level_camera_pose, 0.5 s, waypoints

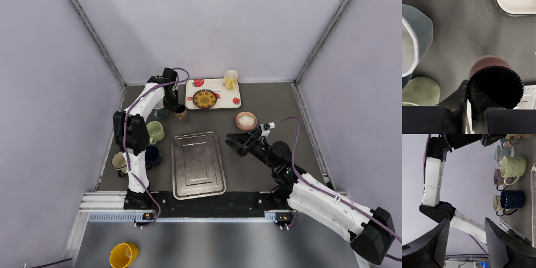R 93 600 310, -71 1 71, 0 100 -1, 49. L -170 734 560, 3 93 37, 100 -3 1, 5. Camera 852, -3 88 48, 100 4 0
R523650328429501571500600499049 L457684390503593537600497501005

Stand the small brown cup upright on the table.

R523650328429501571500600499048 L456695392496594535600505500000
